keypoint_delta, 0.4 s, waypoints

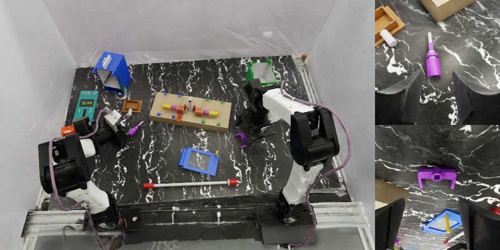R 206 906 499, 2 100 2, 35 1 -94, 81. L -273 916 517, 64 40 65, 71 1 -70, 42. Camera 967, -2 86 51, 100 3 0

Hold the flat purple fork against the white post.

R508503500497503495494499493 L495509489493488517487489511
